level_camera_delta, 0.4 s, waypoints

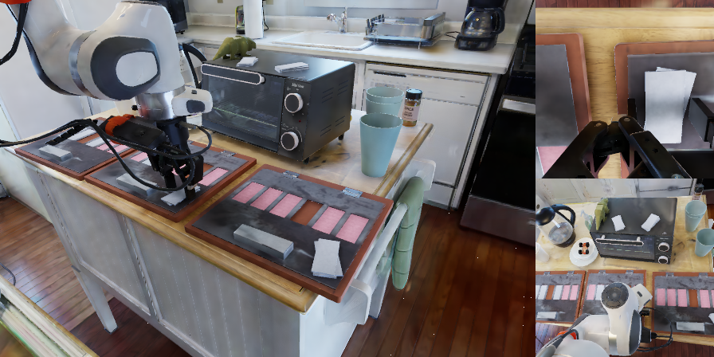R -194 379 581, 0 100 0, -82 0 57, 53. Camera 410, -2 52 85, 100 3 0

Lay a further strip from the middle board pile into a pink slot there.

R499501504500499500499
